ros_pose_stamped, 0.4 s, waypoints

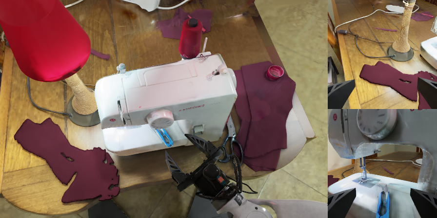R 290 -69 146, 86 51 -3, 51 -86 0, 69. L 259 412 274, 75 -33 -57, -39 -92 1, 90. Camera 106 3 796, 42 -8 -91, -18 -98 0
right_pose: {position: {x: 0.2904, y: -0.0694, z: 0.1464}, orientation: {x: -0.692, y: -0.189, z: -0.673, w: 0.182}}
right_gripper: {position: 0.0687}
left_pose: {position: {x: 0.2589, y: 0.4123, z: 0.2735}, orientation: {x: 0.868, y: -0.175, z: 0.454, w: 0.097}}
left_gripper: {position: 0.0898}

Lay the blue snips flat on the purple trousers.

right_pose: {position: {x: 0.2889, y: -0.0713, z: 0.1337}, orientation: {x: -0.741, y: -0.201, z: -0.619, w: 0.167}}
right_gripper: {position: 0.0677}
